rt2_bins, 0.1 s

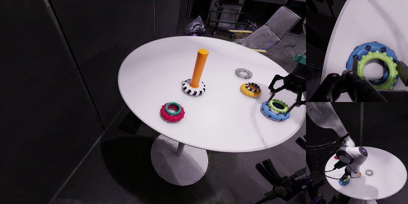R 415 -81 44, -17 46 -87, 94 34 0, 65. Camera 274 526 464, 62 -29 -73, -42 -91 1

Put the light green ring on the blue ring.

0 128 128 128 128 128 128 120
